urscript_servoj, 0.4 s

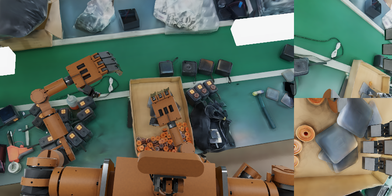R joints 111 -92 -144 -80 -70 32 66, 437 -1 29, 0 -14 -99, -87 48 -7, 59, tips -129 -46 138, -170 -122 127, -135 -143 130, -112 -169 118. L joints -100 -79 -123 100 -93 -88 -103, 492 317 221, -2 10 -99, 99 -14 -4, 114, tips -131 41 141, -208 171 111, -181 199 109, -155 226 96. Camera -46 55 1355, 39 2 -92, 6 -100 1
servoj([1.9416, -1.6089, -2.5147, -1.4047, -1.2198, 0.5540, 1.1569]) # right
rq_move(124) # right
set_thumb([-0.129, -0.046, 0.138]) # right
set_index([-0.170, -0.122, 0.127]) # right
set_middle([-0.135, -0.143, 0.130]) # right
set_ring([-0.112, -0.169, 0.118]) # right
servoj([-1.7394, -1.3843, -2.1507, 1.7425, -1.6256, -1.5300, -1.8039]) # left
rq_move(14) # left
set_thumb([-0.131, 0.041, 0.141]) # left
set_index([-0.208, 0.171, 0.111]) # left
set_middle([-0.181, 0.199, 0.109]) # left
set_ring([-0.155, 0.226, 0.096]) # left

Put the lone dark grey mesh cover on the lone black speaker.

servoj([1.9367, -1.6079, -2.4901, -1.4405, -1.1745, 0.5463, 1.0938]) # right
rq_move(139) # right
set_middle([-0.128, -0.137, 0.130]) # right
set_ring([-0.105, -0.163, 0.117]) # right
rq_move(15) # left
set_thumb([-0.132, 0.041, 0.141]) # left
